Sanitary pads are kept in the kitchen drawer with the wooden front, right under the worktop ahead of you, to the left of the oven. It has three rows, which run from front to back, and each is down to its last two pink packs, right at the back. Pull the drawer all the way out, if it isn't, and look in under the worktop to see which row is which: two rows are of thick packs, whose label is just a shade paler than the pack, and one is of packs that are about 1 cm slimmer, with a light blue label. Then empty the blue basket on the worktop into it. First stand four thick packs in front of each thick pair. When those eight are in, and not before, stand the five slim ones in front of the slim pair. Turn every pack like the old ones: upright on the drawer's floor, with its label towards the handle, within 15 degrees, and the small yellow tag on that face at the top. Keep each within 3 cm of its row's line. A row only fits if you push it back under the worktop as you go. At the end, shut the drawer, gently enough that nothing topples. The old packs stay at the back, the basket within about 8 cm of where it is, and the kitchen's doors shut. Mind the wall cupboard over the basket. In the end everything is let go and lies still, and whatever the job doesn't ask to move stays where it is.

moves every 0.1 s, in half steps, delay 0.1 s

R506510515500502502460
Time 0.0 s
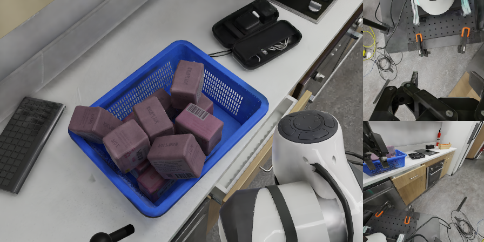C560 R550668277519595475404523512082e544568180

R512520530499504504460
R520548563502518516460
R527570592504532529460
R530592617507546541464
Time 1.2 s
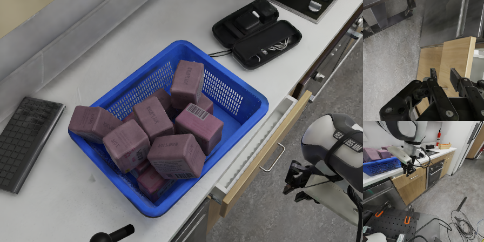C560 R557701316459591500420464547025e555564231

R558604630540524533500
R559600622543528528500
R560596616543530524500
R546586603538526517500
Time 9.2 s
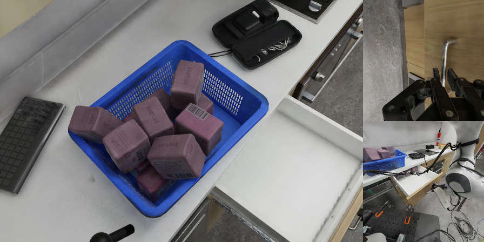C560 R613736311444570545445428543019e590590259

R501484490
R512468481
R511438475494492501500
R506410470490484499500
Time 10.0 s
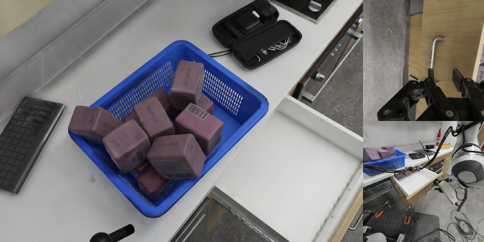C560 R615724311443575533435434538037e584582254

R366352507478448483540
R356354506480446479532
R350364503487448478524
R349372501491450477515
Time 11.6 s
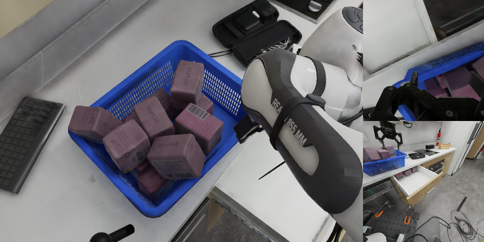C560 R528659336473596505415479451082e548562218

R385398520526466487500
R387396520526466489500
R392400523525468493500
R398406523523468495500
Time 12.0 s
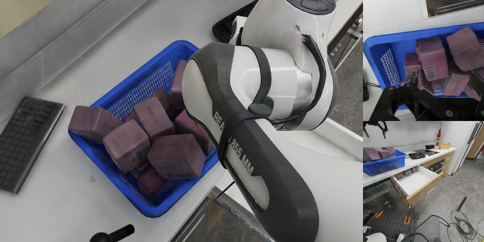C560 R509645340475596513424489436082e546561215

R416424526519474494500
R432442530515478496500
R454470532509486495500
R471490537505492495500
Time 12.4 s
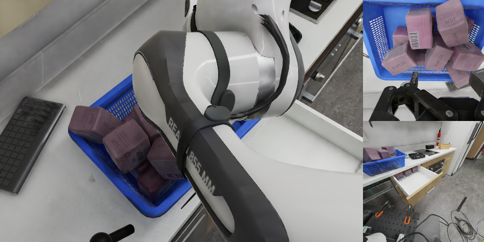C560 R490630342471593521435497424082e545562215

R490506531501496494500
R503510523499498494500
R512510516499500494500
R515508510499500492500
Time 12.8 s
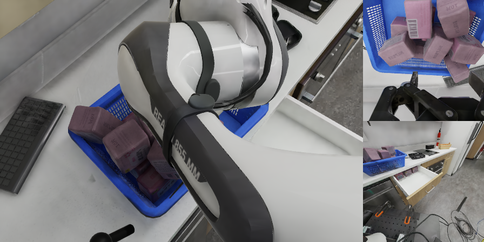C560 R485629346470593521437498422082e544562218

R517506506499500492500
R516506504499500492500
R514506502
R510504501
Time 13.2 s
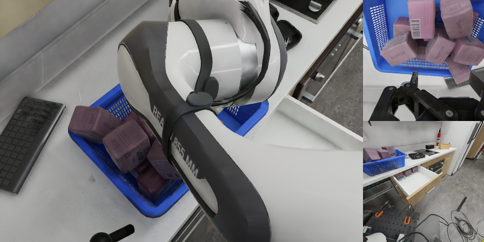C560 R486629347472594522438500422082e544562219

R508502499
R506500497
R504500497
R503500494
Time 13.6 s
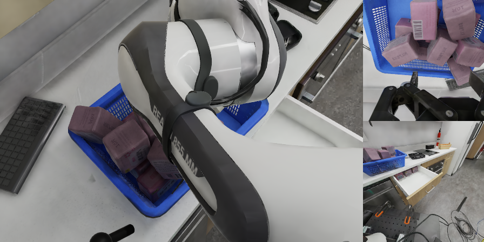C560 R487629347473594522438501422082e544562220

R502500496
hold
hold
hold
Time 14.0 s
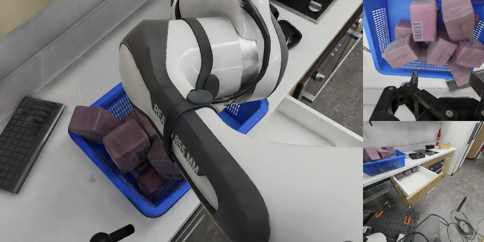C560 R487629347474594521437500422082e544562220

hold
R499514490492490497500
R498530484485480492500
R498562468470462480500
R497588459457446470500
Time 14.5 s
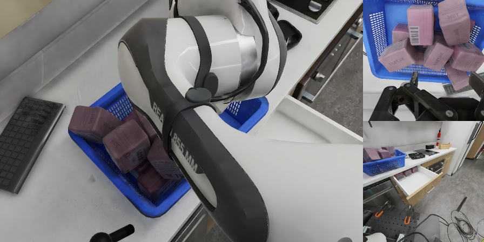C560 R488632344476596515441497420082e543562222

R494602453451440460500
R490606452447440455500
R483590460455448456500
R480574465461458459500
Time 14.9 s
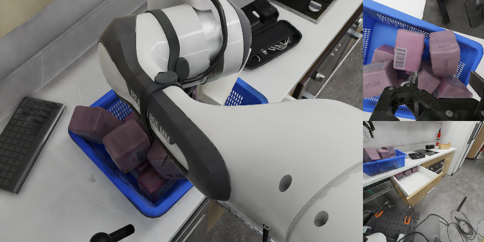C560 R490646334498599486461486409082e540565234

R483556478473470472500
R486544486484480482500
R491526495493488493500
R494512497496494498500
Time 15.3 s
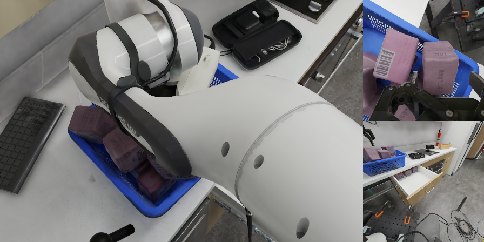C560 R488656330516595473471478407082e536570246

R494502499
R492498499
R492500499
R492502499
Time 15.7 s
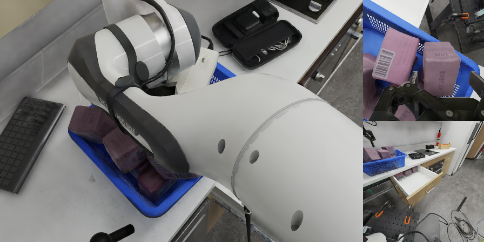C560 R488656330517595472472478407082e536570247

R492504497
R494504499
hold
hold
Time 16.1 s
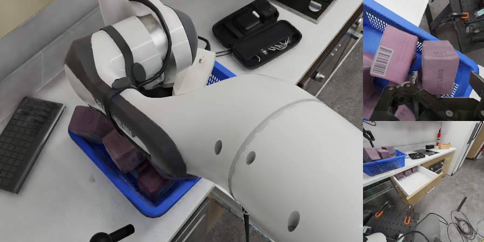C560 R487657329517595472473478406082e535571247

R504500502
hold
hold
hold
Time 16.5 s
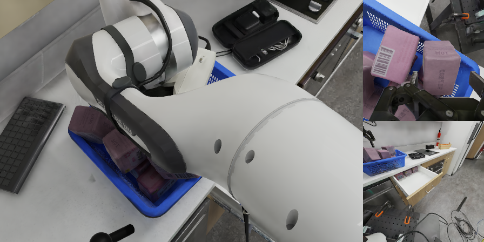C560 R488657330517595472473477406082e535571247

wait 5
R498506498506502501500
R497514496510502501500
R497526494512502502500
R499538490512504502500
R504546484510504499500
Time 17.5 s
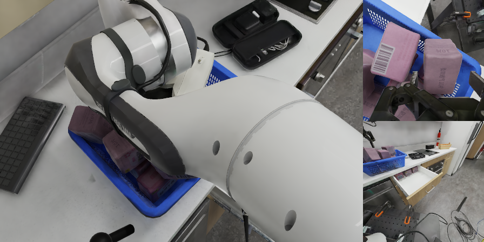C560 R487658330517595474474478406082e535571247

R508548483508504499500
R508546483508504499500
R508542485508504499500
R507530489508504499500
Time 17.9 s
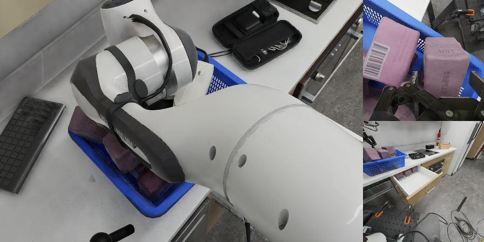C560 R487665328517595474474479406082e535570247

R507520491508504499500
R507510495508504499500
R507504495508506499500
R506502497508506499460
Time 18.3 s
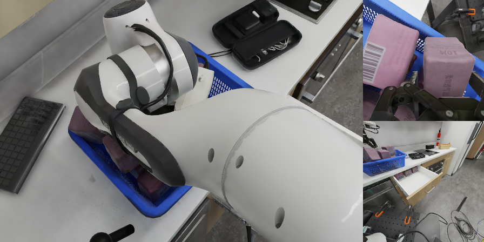C560 R487668328517595474474478406082e535570247

R506500497508504499460
R506500497508504499460
R506500497508504499460
R507482495506502499460
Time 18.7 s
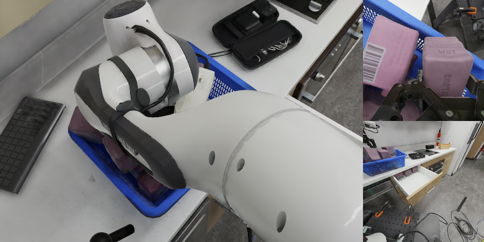C560 R487667328516596476473480406065e535570245

R507464495502502498460
R504442497500500500460
R504424499500500500460
R508400499498502500490
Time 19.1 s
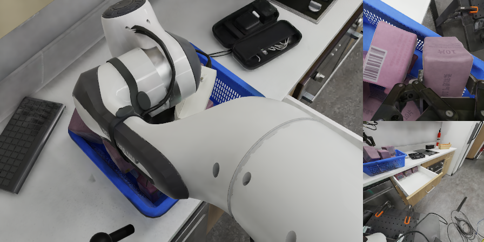C560 R487663327516596479472484405063e536568242

R512380502496504501490
R523376507496512503490
R533380512497518508490
R554410519500530512490
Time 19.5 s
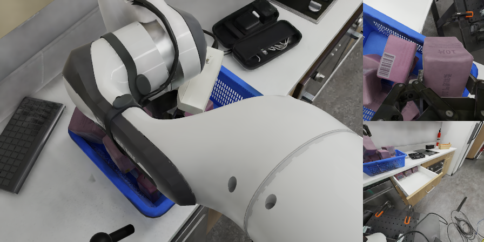C560 R490648328516597481469487406063e538566237

R571436525502540516490
R601472533508558519490
R622498540513570522490
R637520548520582521490
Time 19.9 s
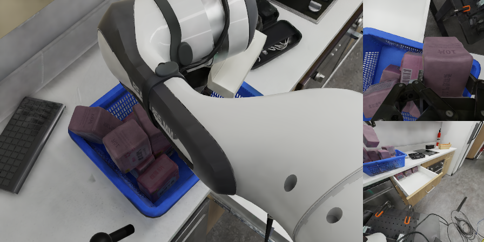C560 R503639333506599484450489414063e542564233

R643528548524588519490
R641530550526592515490
R636528553527594511490
R630532557527596507490
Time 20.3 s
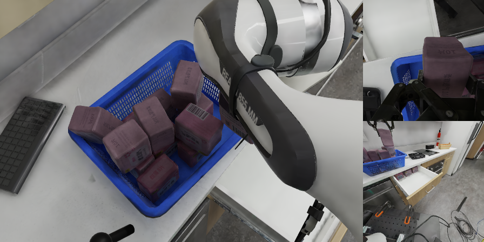C560 R527643343494600498418494444063e547563226

R627538560526596505490
R623556564522594501490
R623572566518590498490
R615594567515580496490
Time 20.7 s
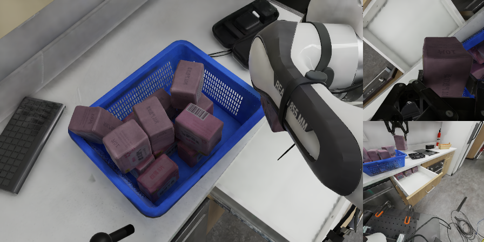C560 R549649351496599515401498490063e549562224

R606612570511574495490
R596630571507566495490
R592642572504560497490
R584652571504554499490
